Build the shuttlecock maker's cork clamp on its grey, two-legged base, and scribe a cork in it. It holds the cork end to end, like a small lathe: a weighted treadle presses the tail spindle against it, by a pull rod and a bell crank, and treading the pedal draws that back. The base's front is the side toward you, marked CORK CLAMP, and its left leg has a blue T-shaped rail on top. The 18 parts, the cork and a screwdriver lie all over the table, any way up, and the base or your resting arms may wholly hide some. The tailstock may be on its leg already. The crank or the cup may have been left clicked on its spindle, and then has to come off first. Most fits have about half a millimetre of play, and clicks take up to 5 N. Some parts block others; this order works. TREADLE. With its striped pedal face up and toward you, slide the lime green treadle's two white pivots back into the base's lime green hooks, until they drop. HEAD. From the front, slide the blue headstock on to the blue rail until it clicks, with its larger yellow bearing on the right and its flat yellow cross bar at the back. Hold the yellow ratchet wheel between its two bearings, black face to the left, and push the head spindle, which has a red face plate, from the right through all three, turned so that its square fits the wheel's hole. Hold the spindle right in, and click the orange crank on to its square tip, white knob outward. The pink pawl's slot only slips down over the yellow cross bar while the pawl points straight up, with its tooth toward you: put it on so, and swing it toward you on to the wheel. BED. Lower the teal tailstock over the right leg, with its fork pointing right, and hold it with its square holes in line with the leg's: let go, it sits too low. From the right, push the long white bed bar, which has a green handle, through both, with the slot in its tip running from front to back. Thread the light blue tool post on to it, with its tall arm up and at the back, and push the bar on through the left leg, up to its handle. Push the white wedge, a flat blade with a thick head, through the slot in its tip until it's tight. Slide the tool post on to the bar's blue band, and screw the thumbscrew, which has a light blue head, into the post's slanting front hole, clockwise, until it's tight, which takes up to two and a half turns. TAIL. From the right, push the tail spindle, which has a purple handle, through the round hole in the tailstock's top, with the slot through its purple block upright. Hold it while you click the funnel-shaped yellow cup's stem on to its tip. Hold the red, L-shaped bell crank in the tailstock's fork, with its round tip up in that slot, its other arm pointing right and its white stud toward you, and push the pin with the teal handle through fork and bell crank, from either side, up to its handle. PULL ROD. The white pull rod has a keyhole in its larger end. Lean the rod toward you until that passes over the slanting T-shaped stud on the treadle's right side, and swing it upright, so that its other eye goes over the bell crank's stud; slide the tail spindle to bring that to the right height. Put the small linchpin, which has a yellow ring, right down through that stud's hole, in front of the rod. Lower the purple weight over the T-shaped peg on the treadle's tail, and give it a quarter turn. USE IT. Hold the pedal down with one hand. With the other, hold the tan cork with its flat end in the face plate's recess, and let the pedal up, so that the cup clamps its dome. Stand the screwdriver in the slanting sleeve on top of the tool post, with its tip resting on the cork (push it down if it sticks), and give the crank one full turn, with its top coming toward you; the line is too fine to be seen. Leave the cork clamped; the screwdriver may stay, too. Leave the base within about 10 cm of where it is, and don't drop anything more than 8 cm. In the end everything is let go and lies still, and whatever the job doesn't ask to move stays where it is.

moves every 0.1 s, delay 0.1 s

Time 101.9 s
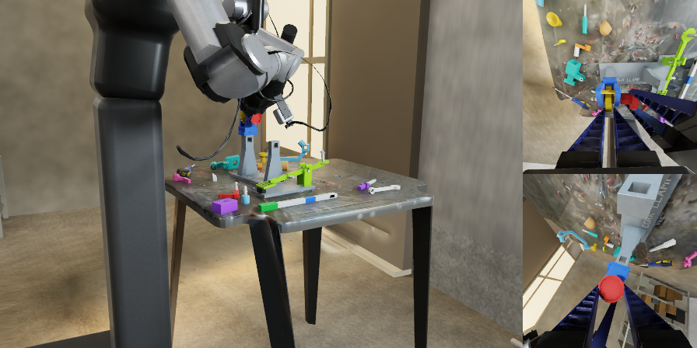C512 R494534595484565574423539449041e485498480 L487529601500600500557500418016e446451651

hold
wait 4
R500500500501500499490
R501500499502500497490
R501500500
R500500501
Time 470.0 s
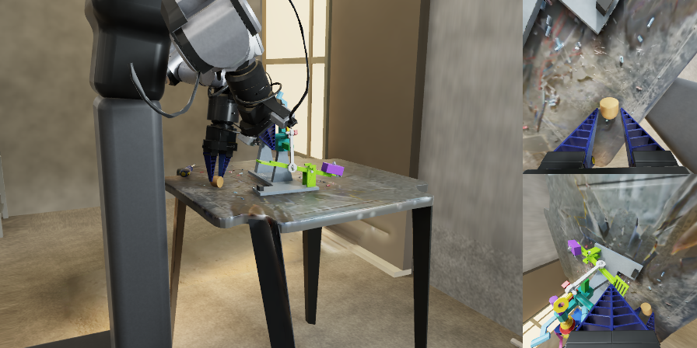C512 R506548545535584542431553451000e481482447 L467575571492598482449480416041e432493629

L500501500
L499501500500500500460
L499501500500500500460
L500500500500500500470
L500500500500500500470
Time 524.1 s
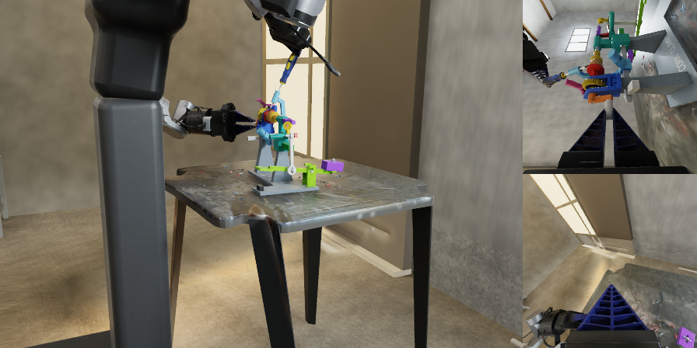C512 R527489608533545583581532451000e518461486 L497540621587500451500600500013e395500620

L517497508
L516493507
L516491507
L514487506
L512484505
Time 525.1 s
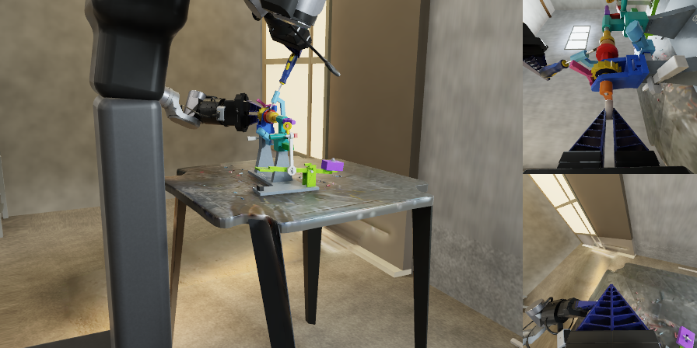C512 R527489608533545583581532451000e518461486 L507533624587500451500600500013e398499624

L501496501
L502496501
L502496501
L501496501
L501497501
L501497501
L501497501
L501498501
L501498501
L501498501
L501498501
L501498501
L501498501
L501498501
L501498501
L501498501
L501498501500500500514
L501498501500500500513
L501499500500500500510
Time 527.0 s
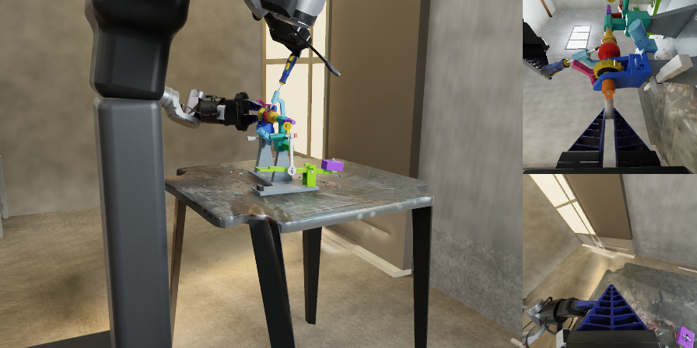C512 R527490608533545583581532451000e518460486 L507531625587500452500600500020e398499624

L499503497
L499503497
L499502497
R505488503500500500514 L491502502
R511476505500500500507 L483502507
R507466500498499503508 L479502512
R499464495495499508500 L480501512
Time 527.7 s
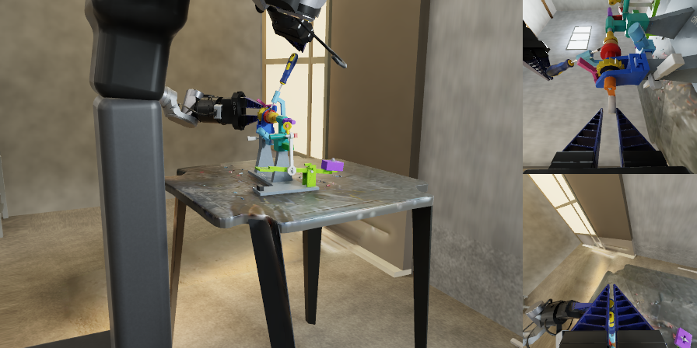C512 R529484608531547583581533451008e520456487 L503531627587500451500600500025e396498625

R498469496496500506500 L485501510
R489489491495500507512 L483502504
R477508483493499511512 L479501500
R476509483494499510507e500502496 L478501498
R478513484494499508509e499507497 L485512497
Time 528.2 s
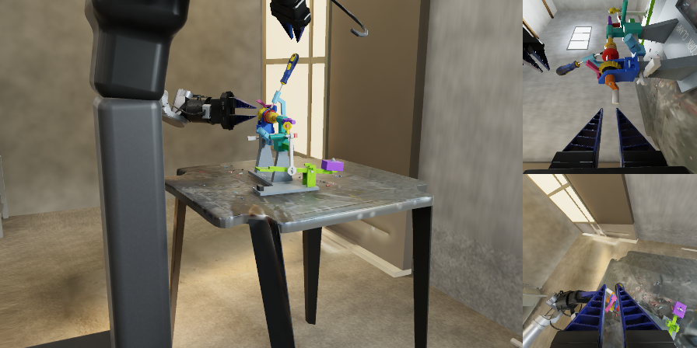C512 R523478603522560577575540448021e522446487 L494531629587500451500600500025e391497625

R476520484494499508509 L490523496
R475523484494500508505 L493528496
R482516489496500506500 L495520498
R483517489496500505500 L498509499
R480523486495500506500 L499503500
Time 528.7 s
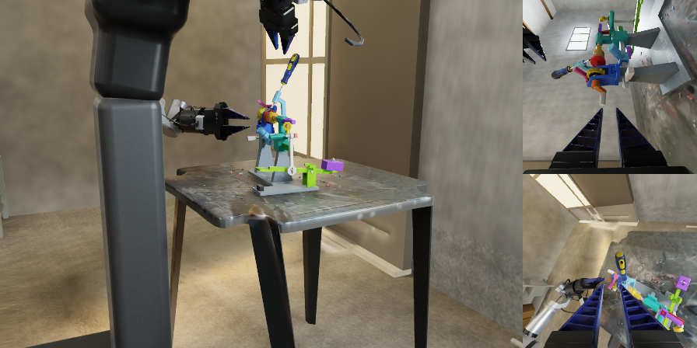C512 R513487595513569571570544444030e521449485 L490540628587500451500600500025e393498623

R477527484494500507500
R484519489496500505500
R484519490496500505500
R481525488495500506500
R478529486494500507500
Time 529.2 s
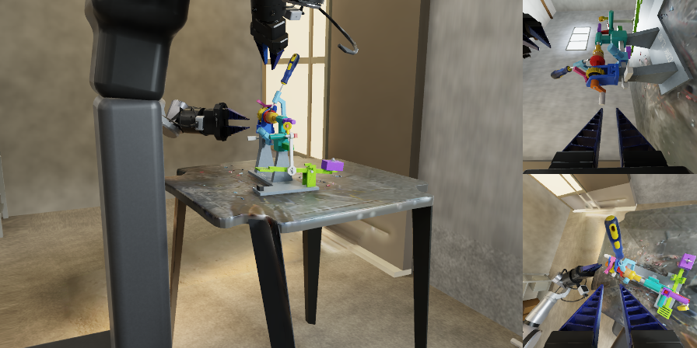C512 R504498589507576565565546439030e520453484 L490540628587500451500600500025e394498623

R485520491496500505500e496515499
R486520492497500504500e495517499
R484525490496500505500
R481530488494500506500
R486522492496500504500
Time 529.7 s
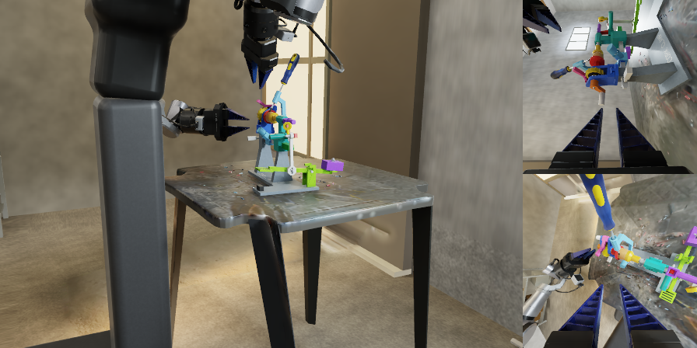C512 R496511584499581558560547435030e518460483 L490541628587500451500600500025e394499623

R491519494497500504500
R493518496497501504500
R494517497497501503500
R495514498498500502500
R496511498498500502500
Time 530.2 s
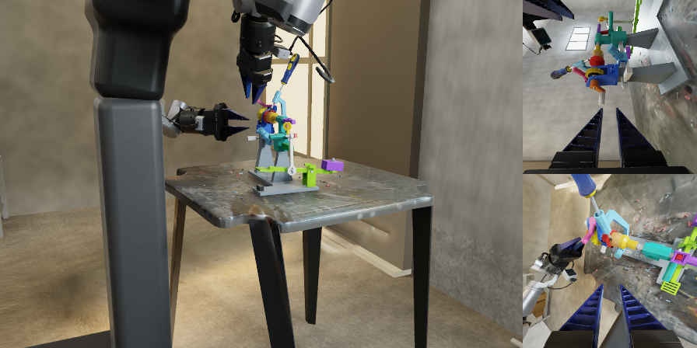C512 R492521581495584554557547432030e516464483 L490541628587500451500600500025e394499623

R496509498
R497507499499500501500
R497506499
R497505500499500502500
R497505499
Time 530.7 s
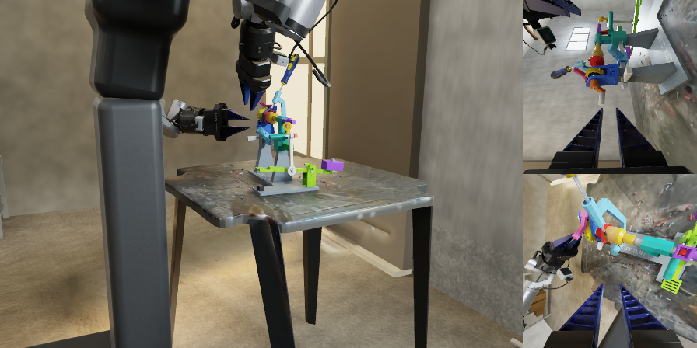C512 R491525580493585552556546431030e515466483 L490541628587500451500600500025e394499623

R498505500e496507500
R498505500e497507500
R498502500
hold
hold
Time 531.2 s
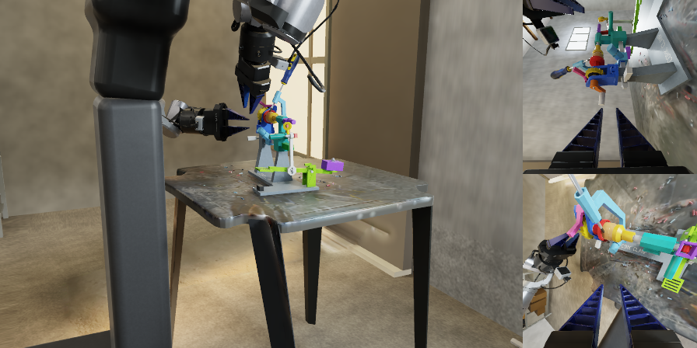C512 R490527580492586551555546431030e515468483 L490541628587500451500600500025e394499623

hold
hold
hold
hold
hold
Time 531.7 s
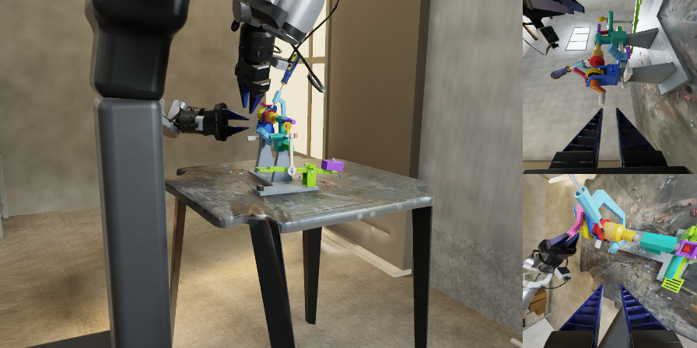C512 R490527580492586551555546431030e515468483 L490541628587500451500600500025e394499623

hold
hold
hold
hold
hold
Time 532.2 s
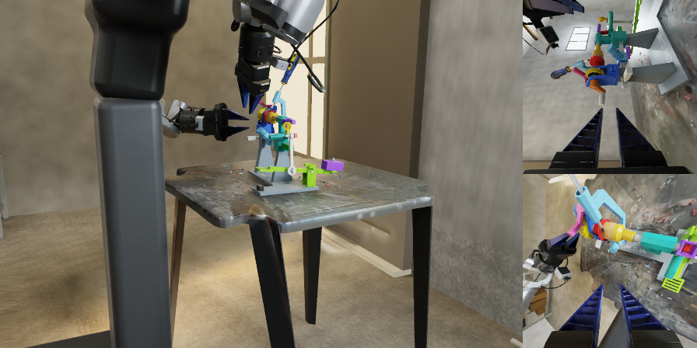C512 R490527580492586551555546431030e515468483 L490541628587500451500600500025e394499623

done
